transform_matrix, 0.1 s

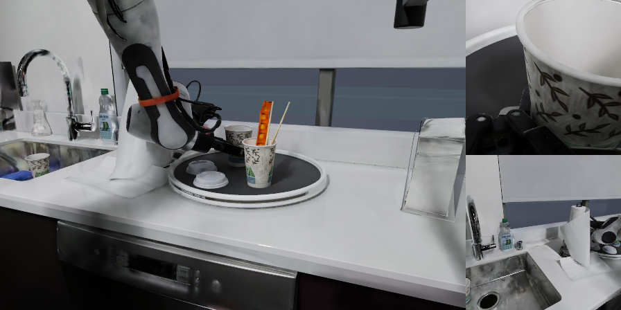R 773 -145 67, 76 -54 -35, -58 -82 1, 69. Camera -49 -541 310, 86 44 -27, 46 -89 0
matrix: 0.294 -0.576 0.763 0.773 -0.199 -0.817 -0.541 -0.145 0.935 0.008 -0.355 0.067; gripper: 0.069

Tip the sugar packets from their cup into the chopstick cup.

matrix: 0.295 -0.577 0.762 0.773 -0.207 -0.817 -0.538 -0.144 0.933 0.001 -0.360 0.067; gripper: 0.058
